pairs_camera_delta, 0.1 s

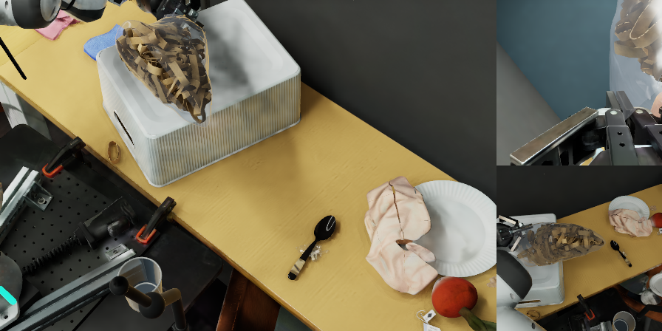R -99 -264 1361, 52 51 -69, -55 81 18, 5. Camera 1287, 0 -57 -82

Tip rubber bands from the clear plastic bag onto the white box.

position x=-6 y=+31 z=-26 rotation rx=+20.3 ry=+1.6 rz=-3.2 grip=-5
